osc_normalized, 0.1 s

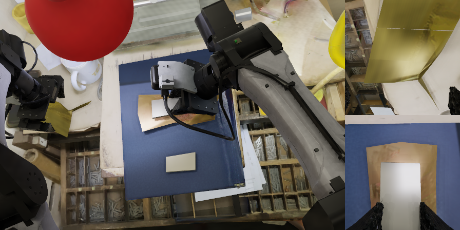R 403 101 150, -9 69 -72, 99 13 -1, 35. L 419 426 65, -3 4 -100, 100 -8 -4, 93. Camera 168 10 710, 35 16 -92, 5 -99 -15

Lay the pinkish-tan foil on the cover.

[0.000, 0.000, 0.000, 0.000, 0.000, 0.000, 0.33, 0.010, 0.013, -0.024, 0.004, 0.003, -0.001, -1.00]
